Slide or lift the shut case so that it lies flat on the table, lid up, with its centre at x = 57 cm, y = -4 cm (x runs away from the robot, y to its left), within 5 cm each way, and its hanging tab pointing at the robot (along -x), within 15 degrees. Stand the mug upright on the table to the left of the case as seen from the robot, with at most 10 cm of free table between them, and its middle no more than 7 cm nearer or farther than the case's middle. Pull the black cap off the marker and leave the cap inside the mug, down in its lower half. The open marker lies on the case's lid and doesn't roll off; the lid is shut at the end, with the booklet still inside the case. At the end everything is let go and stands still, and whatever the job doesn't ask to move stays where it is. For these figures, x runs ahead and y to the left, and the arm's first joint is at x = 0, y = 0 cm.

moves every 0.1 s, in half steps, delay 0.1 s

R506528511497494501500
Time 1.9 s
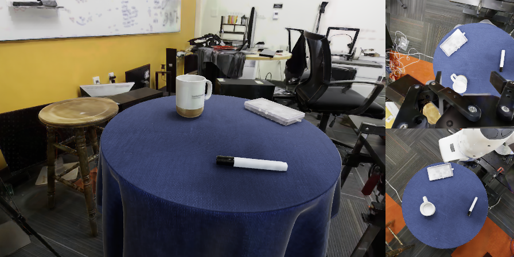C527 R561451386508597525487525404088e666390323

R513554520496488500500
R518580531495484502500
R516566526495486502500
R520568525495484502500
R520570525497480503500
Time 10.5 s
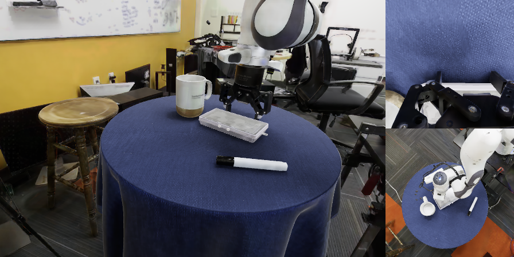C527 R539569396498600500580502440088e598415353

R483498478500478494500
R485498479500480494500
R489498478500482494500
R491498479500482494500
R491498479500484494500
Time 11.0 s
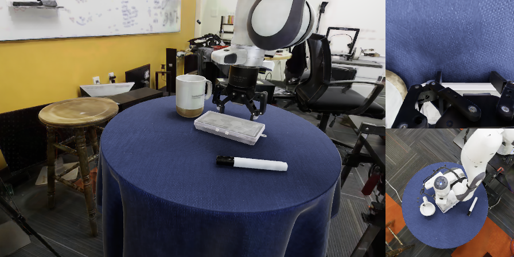C527 R535569393498600500587502450088e597416352

R492498482500484494500
R492498482500484494500
R492498482500484494500
R497500486500488494500
R502500490500492494500
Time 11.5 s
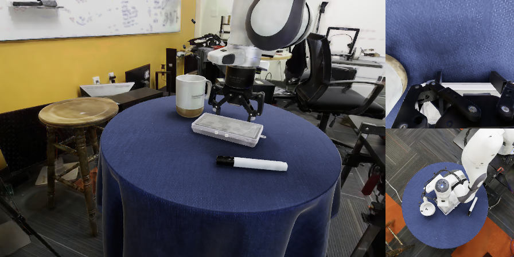C527 R532569390497600500590502457088e596416352

R506500491500494494500
R507498494500496494500
R507498494500496494500
R506498496500498494500
R505498498
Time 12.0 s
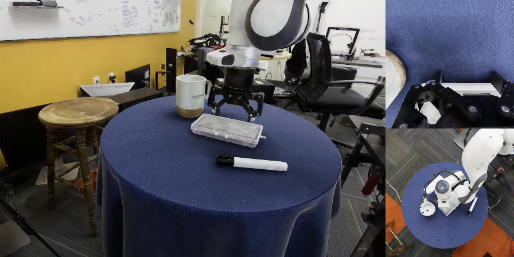C527 R532569389499600499592501460088e596416352

R504498500
R504498501
hold
hold
hold
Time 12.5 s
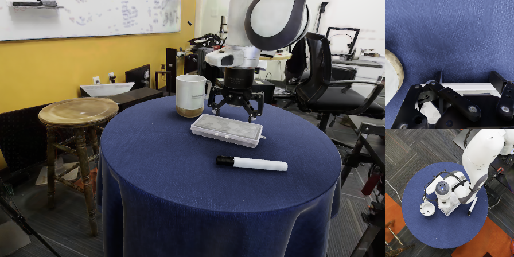C527 R533569389501600500592499460088e596416351

hold
hold
hold
hold
R506458513500498500460
R512416529500498500460
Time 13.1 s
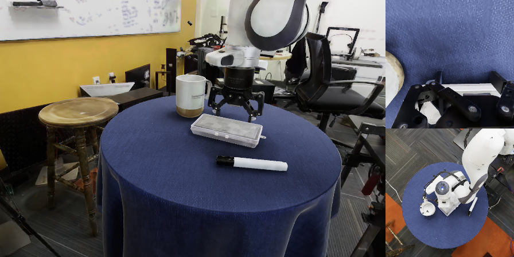C527 R533569389501600500591499459086e597415351

R510398508500506500460
R506394481499514502468
R505426450499528502477
R508458432499540502488
R510484422500548500500
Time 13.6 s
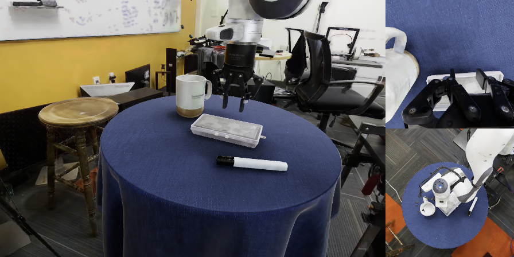C527 R532554390501600500587500452043e603409347

R510496418500552500500
R506496416499554502500
R501494416499554504500
R497490417500556506500
R496490419500556506500
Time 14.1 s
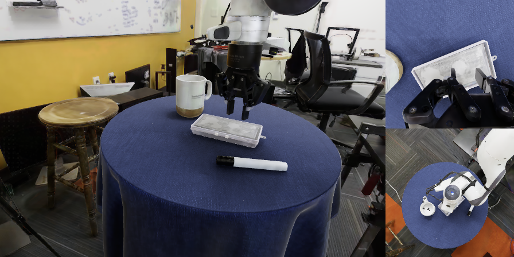C527 R532554374503600500568498426042e604406340

R496490419500556506500
R496492419500556506500
R495492421500556506500
R497492421500556506500
R497492421500558506500
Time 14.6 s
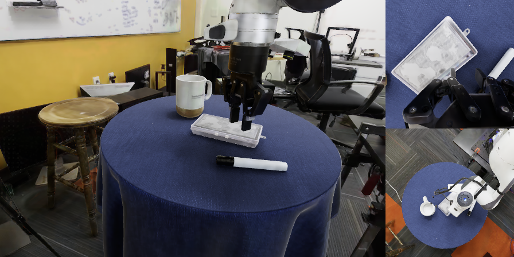C527 R530553359503600500539499408042e604404332

R497492421500558506500
R497492432500558506500
R497494443500556506500
R498502452500546506500
R498510456500536506500
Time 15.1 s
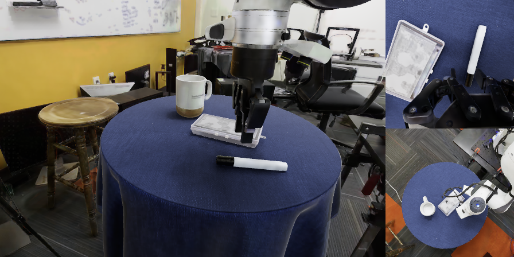C527 R529553345503600500505500400042e605404326

R500526468500522506500
R500538478500512504500
R500546489500508504500
R498540495500504504500
R495538496
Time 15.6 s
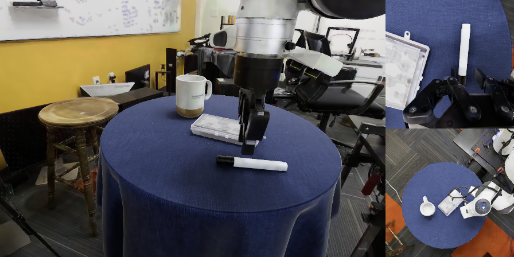C527 R529556340502600500494500400042e604405323

R493532497
R491530496
R490530498
R489530500
R489530500
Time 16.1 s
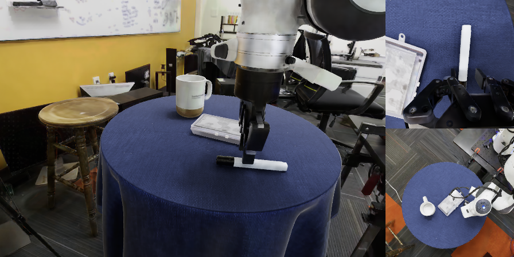C527 R530560339502600501493501400042e601407322

R488528502
R488522502
R488518504
R488514504
R488510502
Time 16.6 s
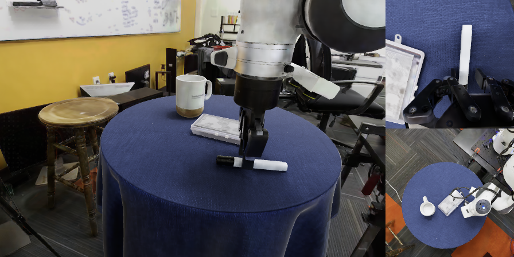C527 R530563339502600501493501400042e599409322

R488510502
R488510502
R490510503
R494508504
R497504501
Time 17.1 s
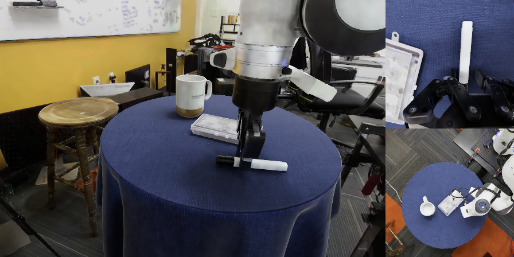C527 R529564339500600500492500400042e598410322

hold
hold
hold
hold
hold
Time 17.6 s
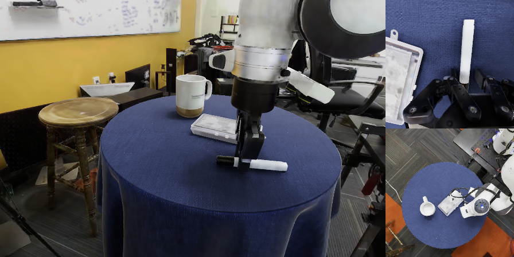C527 R528565339500600500493500400042e597410323

hold
R502498501500502500460
R502498501500502500460
R502498501500502500461
R502498501500502500471
R502498501500502500481
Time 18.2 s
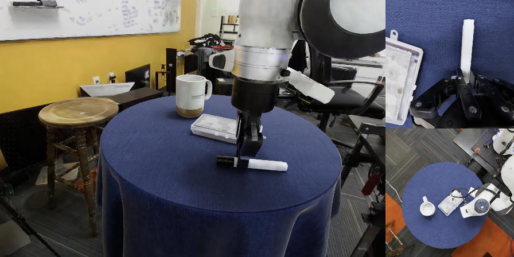C527 R528565339500600500493500400017e597410323

R502498501500502500484
R502498501500502500484
R502498501500502500484
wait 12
R515504500500498496490
R526512500501498492490
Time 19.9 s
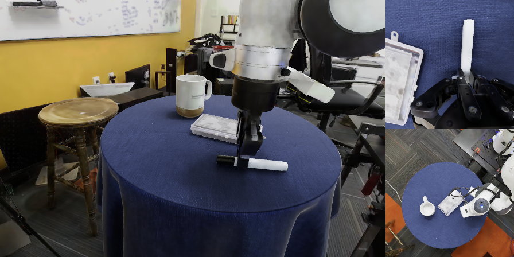C527 R528565339500600500491500400016e598410323

R544522498502498486490
R559536498501498481490
R577550497501498477490
R588562495502498475490
R595572495500498472490
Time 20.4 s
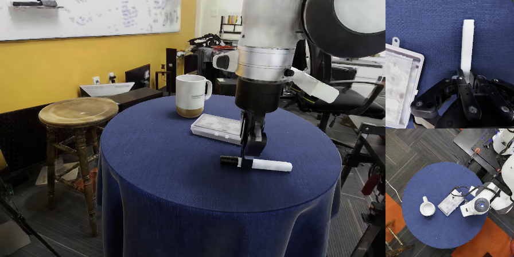C527 R531565339501600500491500400016e598409323

R601580495501498470490
R605588495501498470490
R610592495501496470490
R612592496501496470490
R603588496503496471490
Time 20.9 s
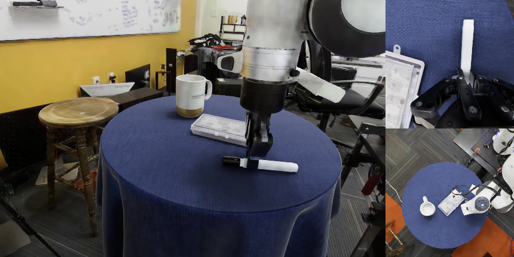C527 R534565339503600499491499400016e599409323

R581574496503496477490
R565564498504496480490
R561564499503496482490
R558566500503496482490
R556570499503496482490
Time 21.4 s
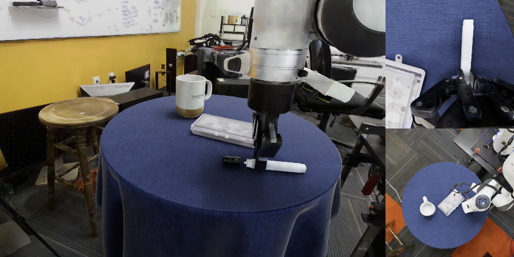C527 R537565339505600499490499400016e600408323

R554572500503496482490
R500500500500500500490
hold
hold
hold
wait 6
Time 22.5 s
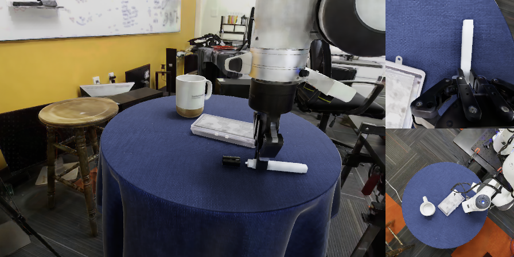C527 R538565338505600499490499400016e600407323

hold
hold
R515512500501500498490
R530524499502500494490
R541526499500500494490
R550528499501500492490
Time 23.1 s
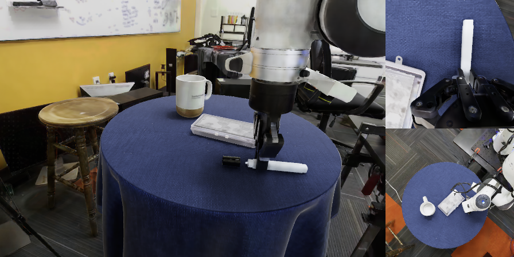C527 R538565338505600499490499400016e601407323

R548522498500500494490
R548518498500500494490
R549486496500500496490
R546454497499500497490
R524424516
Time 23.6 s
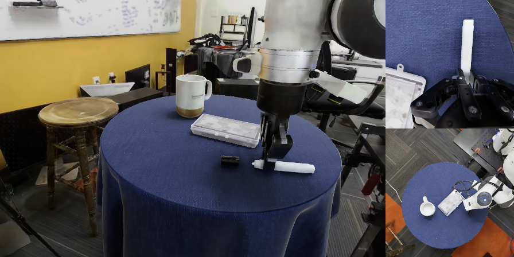C527 R542565338505600499491499400016e603406324

R494398536
R471416555
R460444566
R452474571
R447496578
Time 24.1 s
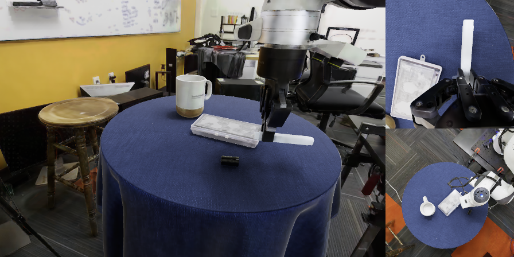C527 R540552346503600499489499401016e611400327

R440504584500496496490
R437510587500494496490
R433514587500494496490
R431516584499494493490
R434516579499494493490
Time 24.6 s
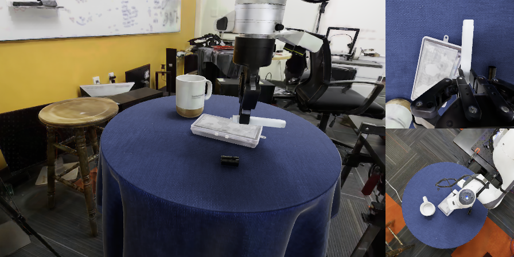C527 R531550361502600499488500401016e607403331

R446516558498494495490
R453526546498494495490
R460532536498494495490
R465536529497494497490
R466536525495494496490
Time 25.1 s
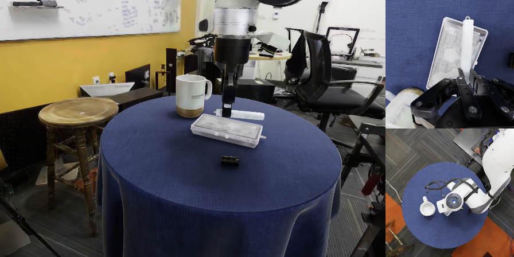C527 R523551372503600500488501401016e600408335

R470532520495494496490
R472528515494496498490
R475522507494496498490
R480524501494496498490
R484526496494496498490
